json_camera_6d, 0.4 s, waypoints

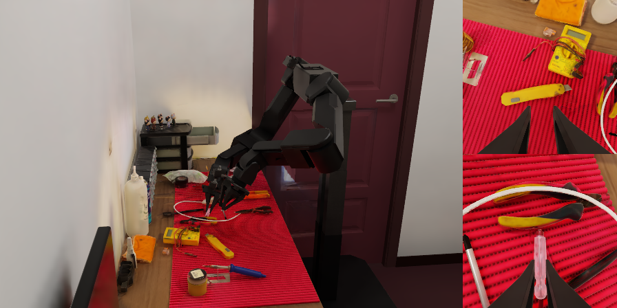R -90 226 1827, -26 94 -21, -96 -25 9, 12. L -27 177 1568, -54 84 8, -36 -31 88, 25. Camera 862, 0 -94 -34
{"right": {"position": [-0.090, 0.226, 1.827], "rotation": [-0.034, -0.228, -0.973, -0.964, -0.249, 0.092], "gripper": 0.012}, "left": {"position": [-0.027, 0.177, 1.568], "rotation": [-0.765, -0.443, -0.467, -0.357, -0.311, 0.881], "gripper": 0.025}}

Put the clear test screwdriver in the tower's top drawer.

{"right": {"position": [-0.083, 0.096, 1.888], "rotation": [-0.207, -0.376, -0.903, -0.919, -0.242, 0.312], "gripper": 0.000}, "left": {"position": [-0.027, 0.177, 1.568], "rotation": [-0.765, -0.444, -0.467, -0.357, -0.311, 0.881], "gripper": 0.026}}
